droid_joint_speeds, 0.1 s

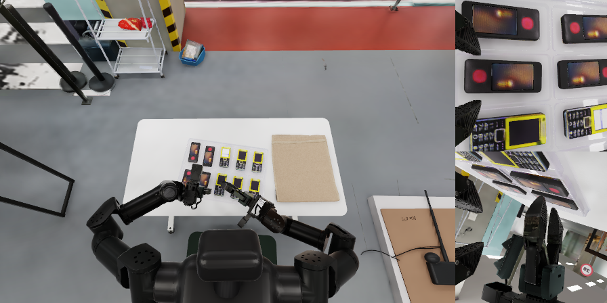R joints -27 -45 77 -102 75 16 -20, 406 43 129, 56 83 -2, -32 24 92, 41. L joints -44 54 -66 -115 115 37 66, 395 159 43, 35 -6 -94, -16 -99 0, 63. Camera 66 -10 1243, 42 3 -91, 3 -100 -2

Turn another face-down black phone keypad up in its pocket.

[0.22, 0.08, -0.23, -0.02, 0.15, -0.14, 0.10, 0.55, 0.00, 0.00, 0.00, 0.01, 0.00, 0.00, 0.00, 0.33]
